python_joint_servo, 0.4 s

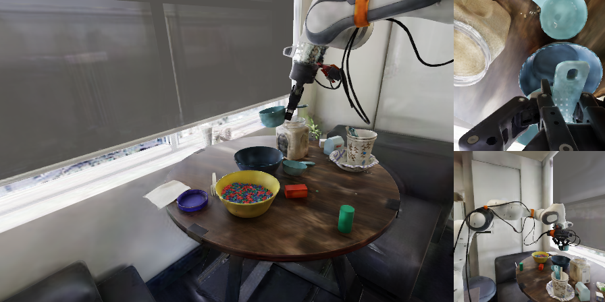R joints 14 15 -24 -85 16 112 -40, 700 -43 201, 26 14 -96, -46 89 0, 21. Camera 294 622 405, 68 -63 -38, -70 -71 -8
arm.servo_j([0.243, 0.265, -0.414, -1.481, 0.287, 1.959, -0.695])
arm.gripper.move(0.021)

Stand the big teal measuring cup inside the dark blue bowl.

arm.servo_j([0.275, 0.592, -0.385, -1.090, 0.219, 1.677, -0.495])
arm.gripper.move(0.000)
